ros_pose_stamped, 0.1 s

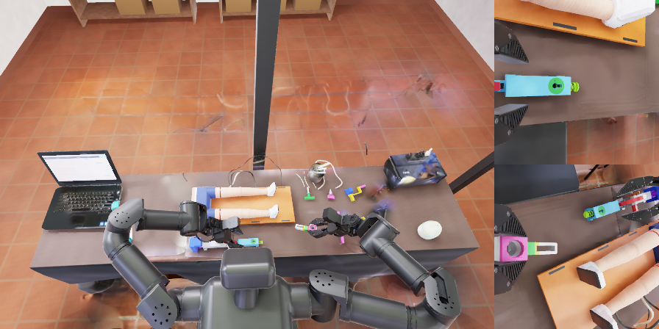R 309 -311 152, 19 53 -82, 94 -34 0, 28. L 298 17 62, 1 -52 -86, -100 -2 0, 54. Camera -82 -1 1339, 53 -2 -84, -4 -100 0
right_pose: {position: {x: 0.3089, y: -0.3108, z: 0.1522}, orientation: {x: -0.781, y: -0.549, z: -0.244, w: 0.170}}
right_gripper: {position: 0.0279}
left_pose: {position: {x: 0.2982, y: 0.0171, z: 0.0620}, orientation: {x: 0.688, y: -0.675, z: 0.190, w: 0.189}}
left_gripper: {position: 0.0541}

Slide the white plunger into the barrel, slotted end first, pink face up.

right_pose: {position: {x: 0.3087, y: -0.3106, z: 0.1523}, orientation: {x: -0.782, y: -0.549, z: -0.244, w: 0.170}}
right_gripper: {position: 0.0170}
left_pose: {position: {x: 0.2951, y: 0.0198, z: 0.0611}, orientation: {x: 0.686, y: -0.680, z: 0.181, w: 0.182}}
left_gripper: {position: 0.0553}
